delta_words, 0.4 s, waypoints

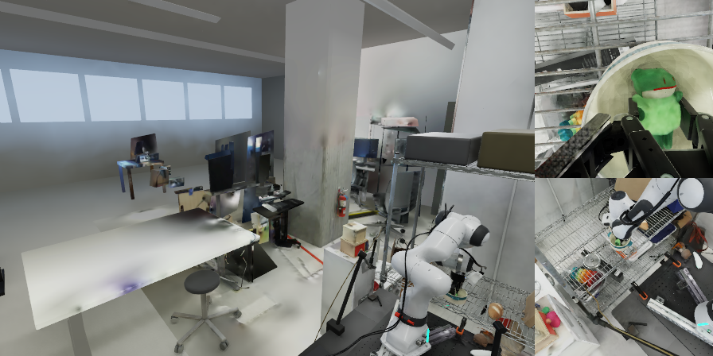R 1152 1096 1444, 0 100 0, -80 0 -61, 36. Camera 1085, 0 24 97, 100 0 0

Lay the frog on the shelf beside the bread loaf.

R left 1 up 93 near 2 tipaway 0 close 36
